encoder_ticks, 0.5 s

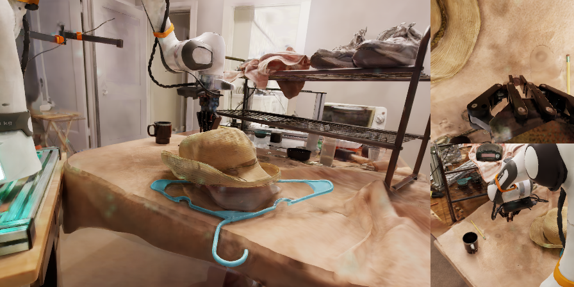R joints 5 22 3 -125 -3 148 4, 558 81 71, 1 0 -100, -10 99 0, 20. Camera 188 -662 245, 47 85 -23, 88 -46 7
2106,2303,2080,628,2013,3730,2096,20

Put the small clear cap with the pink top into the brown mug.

2157,2207,2108,581,2019,3676,2171,0
